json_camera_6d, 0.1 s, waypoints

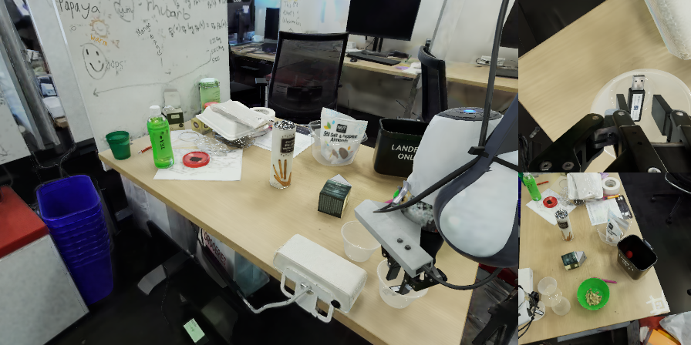R 270 212 568, -2 85 53, -33 -51 80, 30. Camera 527, 2 -85 -53
{"arm": {"position": [0.270, 0.212, 0.568], "rotation": [-0.945, 0.157, -0.288, -0.327, -0.509, 0.796], "gripper": 0.030}}

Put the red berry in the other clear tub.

{"arm": {"position": [0.271, 0.212, 0.567], "rotation": [-0.944, 0.162, -0.286, -0.328, -0.510, 0.795], "gripper": 0.030}}
